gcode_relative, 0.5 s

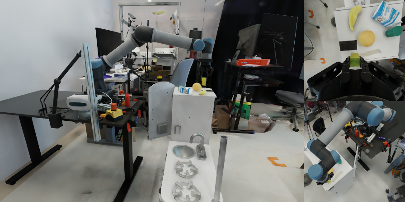R 804 238 745, -1 -5 -100, -99 10 0, 28. Camera 642 -1108 974, -18 93 -31, 98 19 0

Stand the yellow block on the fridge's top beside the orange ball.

G91 G1 X-0.8 Y-0.1 Z-1.1 A0.0 B0.0 C0.0 S0.3
